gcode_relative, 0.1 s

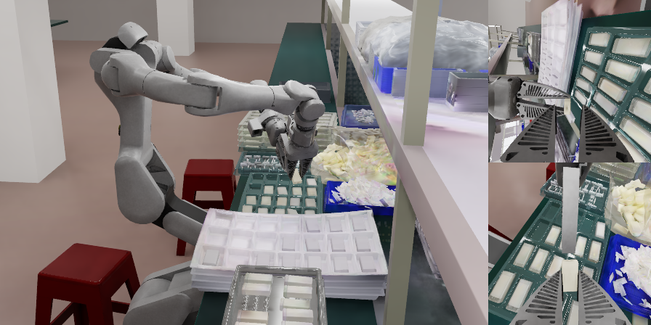R 521 -18 129, -9 50 -86, 94 33 9, 27. L 495 38 148, 31 -81 -50, -18 47 -86, 45. Camera 523 -1769 808, -9 93 -34, 100 10 0

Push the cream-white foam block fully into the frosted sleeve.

T1 G91 G1 X-1.0 Y-0.6 Z-1.6 A-0.1 B0.1 C-0.1 S17.0
T2 G91 G1 X0.0 Y0.0 Z0.0 A0.0 B0.0 C0.0 S45.1
